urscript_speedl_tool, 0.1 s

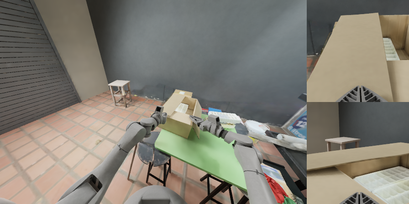R 324 487 584, -48 16 86, 87 0 49, 0. L 107 474 605, 43 38 82, 88 0 -47, 0. Base. Camera 665, 0 50 86, 100 0 0

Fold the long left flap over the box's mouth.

speedl(in_tool([0.000, 0.000, 0.000, 0.00, 0.00, 0.00]), a=5) # right
rq_move(255) # right
speedl(in_tool([0.000, 0.000, 0.000, 0.00, 0.00, 0.00]), a=5) # left
rq_move(255) # left
set_base([0.000, 0.000, 0.00])
